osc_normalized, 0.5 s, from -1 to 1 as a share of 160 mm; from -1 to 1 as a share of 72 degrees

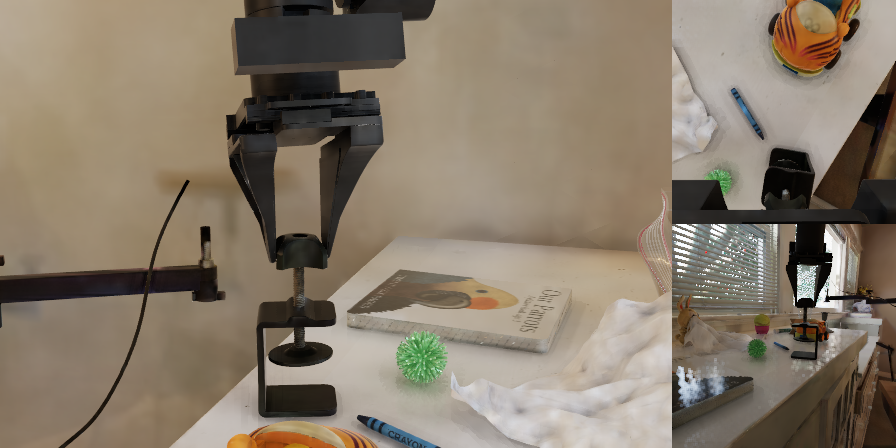R 392 102 118, 8 -21 -97, -98 -21 -4, 35. Camera 421 -465 253, 0 98 -21, 100 0 0

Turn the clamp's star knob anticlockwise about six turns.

[-0.034, -0.011, 0.008, -0.026, 0.034, 0.403, 0.05]
